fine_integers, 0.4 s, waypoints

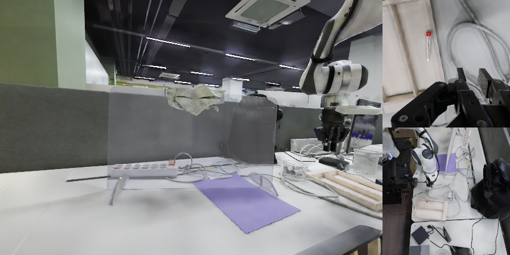R 413 -470 197, -3 -3 -100, 36 93 -4, 25. Camera 53 327 330, 91 -40 -12, -39 -92 5
41258,-46984,19695,-5633,-30623,573,2513

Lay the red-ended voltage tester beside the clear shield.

41304,-51613,14846,-5437,-30854,883,2503
